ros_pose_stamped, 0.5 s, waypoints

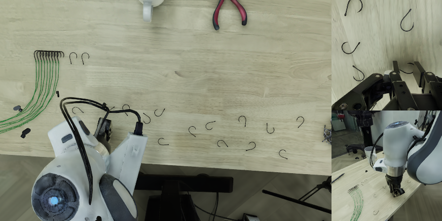R 461 150 17, 0 0 -100, -97 26 0, 28. Camera 645 -10 751, -15 2 -99, 1 -100 -2
pose: {position: {x: 0.4611, y: 0.1497, z: 0.0167}, orientation: {x: -0.609, y: 0.793, z: 0.001, w: 0.002}}
gripper: {position: 0.0279}

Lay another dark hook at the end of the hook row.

pose: {position: {x: 0.4815, y: 0.1530, z: 0.0377}, orientation: {x: -0.425, y: 0.905, z: 0.002, w: -0.001}}
gripper: {position: 0.0003}
